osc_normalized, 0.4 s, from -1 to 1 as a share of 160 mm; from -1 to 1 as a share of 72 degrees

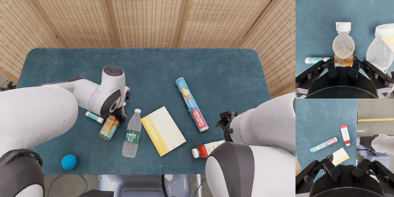R 336 -239 311, 1 1 -100, -100 -2 -2, 85. L 438 167 29, -32 12 -94, -36 -93 0, 56. Camera 251 -15 857, 35 2 -93, 8 -100 0

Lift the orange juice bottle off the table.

[0.066, 0.112, 0.011, 0.009, 0.012, -0.044, -0.25, 0.002, 0.002, 0.386, -0.044, -0.033, -0.037, 0.61]
